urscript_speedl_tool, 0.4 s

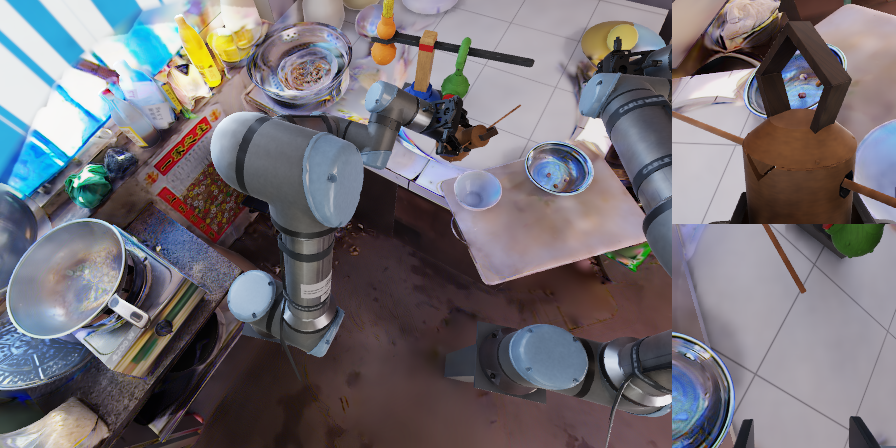R 542 694 628, -19 86 48, 2 -48 88, 60. L 277 788 594, 80 60 1, -26 36 -90, 58. Camera 973, -10 91 41, 99 11 0

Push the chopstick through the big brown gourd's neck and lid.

speedl(in_tool([0.000, 0.000, 0.000, 0.00, 0.00, 0.00]), a=5) # right
rq_move(82) # right
speedl(in_tool([0.009, -0.121, 0.077, 0.23, -0.01, -0.28]), a=5) # left
rq_move(203) # left
